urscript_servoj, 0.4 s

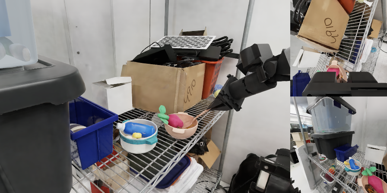R joints -36 113 74 0 -13 46, 457 -247 110, 75 -27 -60, -66 -37 -66, 3. Camera 241 291 358, 65 -67 -36, -72 -70 0
servoj([-0.6269, 1.9691, 1.2962, 0.0058, -0.2210, 0.7947])
rq_move(245)

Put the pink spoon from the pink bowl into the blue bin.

servoj([-0.6086, 1.9294, 1.4735, -0.2363, -0.1855, 0.6545])
rq_move(255)
